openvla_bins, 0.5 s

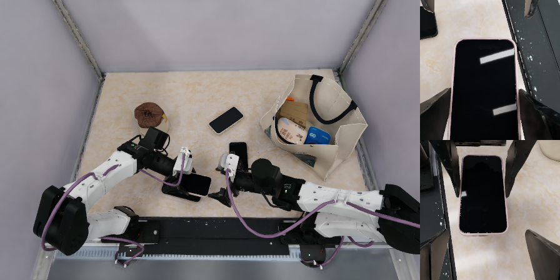R 16 133 835, -92 -8 39, 27 -84 47, 86. L -67 139 878, 85 43 30, -24 83 -51, 75. Camera 955, -4 -49 -87

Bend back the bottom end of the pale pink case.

127 128 128 128 128 128 255 128 128 128 128 128 129 178
